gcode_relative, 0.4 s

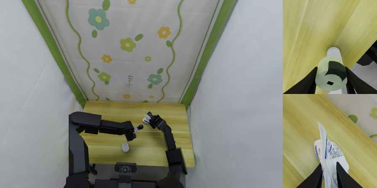R 554 -135 126, 62 38 -69, 68 -69 23, 22. L 377 25 161, 0 0 -100, -88 -47 0, 45. Camera -43 -70 1219, 62 2 -78, 4 -100 1

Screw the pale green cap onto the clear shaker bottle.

T1 G91 G1 X-18.1 Y44.4 Z-0.8 A-0.1 B0.4 C-0.2 S0.0
T2 G91 G1 X18.6 Y39.4 Z2.3 A0.0 B0.4 C7.7 S0.0
